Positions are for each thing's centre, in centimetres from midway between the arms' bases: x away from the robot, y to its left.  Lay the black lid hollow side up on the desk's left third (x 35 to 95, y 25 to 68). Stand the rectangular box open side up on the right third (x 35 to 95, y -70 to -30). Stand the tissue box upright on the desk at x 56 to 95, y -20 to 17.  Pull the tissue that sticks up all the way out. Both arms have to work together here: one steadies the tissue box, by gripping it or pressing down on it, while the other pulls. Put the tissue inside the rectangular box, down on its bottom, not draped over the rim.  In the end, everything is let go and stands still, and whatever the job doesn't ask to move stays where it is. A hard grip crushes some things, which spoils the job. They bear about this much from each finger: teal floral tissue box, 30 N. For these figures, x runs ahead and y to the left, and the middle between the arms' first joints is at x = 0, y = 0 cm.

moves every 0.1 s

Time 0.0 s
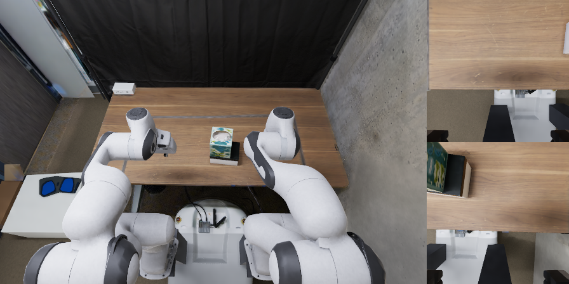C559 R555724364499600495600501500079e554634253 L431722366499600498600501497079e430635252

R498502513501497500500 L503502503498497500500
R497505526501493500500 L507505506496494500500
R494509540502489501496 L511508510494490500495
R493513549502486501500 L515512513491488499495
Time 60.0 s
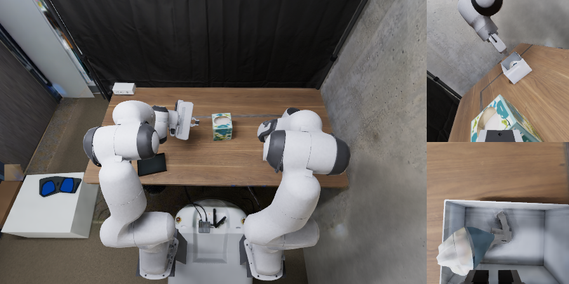C559 R584769404499600502599501488007e560638323 L475746428594534508482566427000e428646337

R493492488498502499500
R494493488498502499500
R494493488498502499500
R494493488498502499500
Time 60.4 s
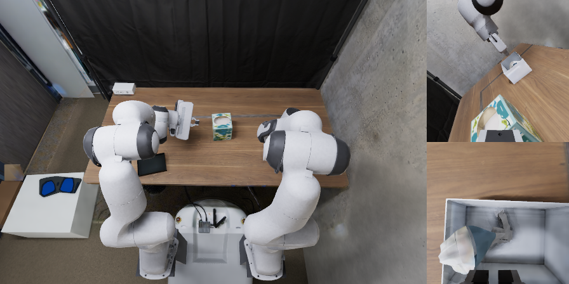C559 R584768404499600501599501487007e560637322 L475746428594534508482566427000e428646337

R495493489
R497494492
R499496495
R501499498
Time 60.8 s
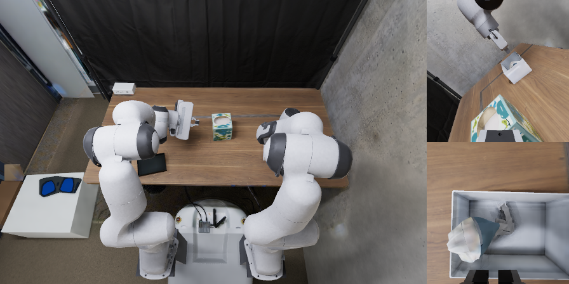C559 R582766401500600500599500486007e559636319 L475746428594534508482566427000e428646337

hold
R502502501
R501502502
R501502502
R500502502
R500502502
R500502502
R501502502
R501502502
R501502502
R501502502
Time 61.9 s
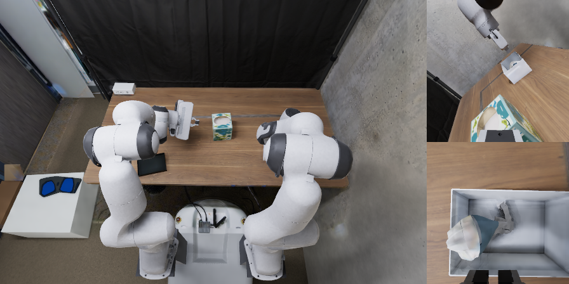C559 R582766401500600500599500486007e559636319 L475746428594534508482566427000e428646337

R501501503
R501501503
R501500503
hold
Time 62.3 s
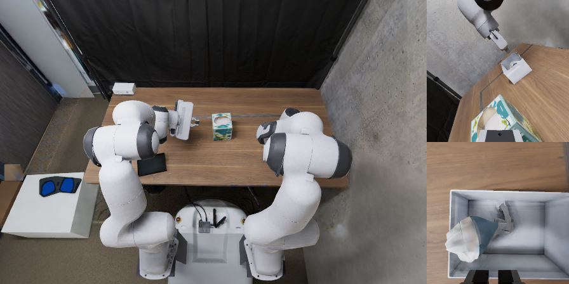C559 R583767401500600500599500486007e559636320 L475746428594534508482566427000e428646337

hold
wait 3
R497508498
R494517496
R491527495
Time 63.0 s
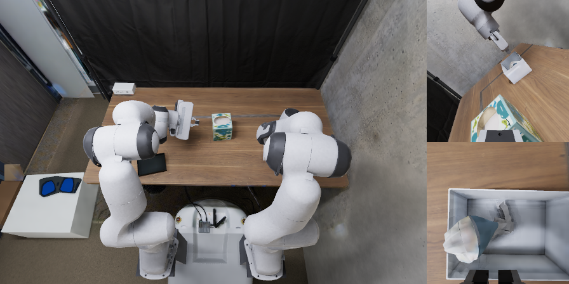C559 R582768401500600499599500486007e559637321 L475746428594534508482566427000e428646337

R489535495
R490537499
R492535502
R496528509
